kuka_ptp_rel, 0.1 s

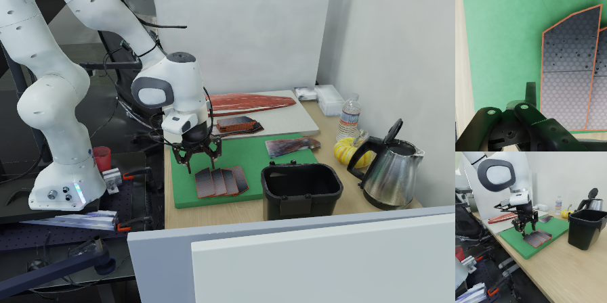R joints -15 -15 2 -166 4 159 73, 364 -87 80, 11 -1 -99, 99 -1 11, 66. Camera 285 -944 741, 15 81 -57, 98 -18 0

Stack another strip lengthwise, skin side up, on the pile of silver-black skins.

PTP_REL {A1 0.11, A2 1.27, A3 -0.03, A4 -0.10, A5 0.17, A6 1.36, A7 -0.11}
GRIP(66.0)
